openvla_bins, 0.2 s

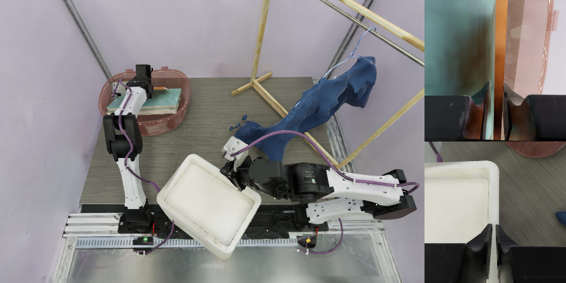R 35 84 688, -74 -25 63, 57 -73 38, 7. L -333 -249 1107, -53 -17 83, -5 -97 -23, 12. Camera 956, -2 -49 -87

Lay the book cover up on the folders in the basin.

128 128 128 128 128 128 20 128 128 128 128 128 128 0
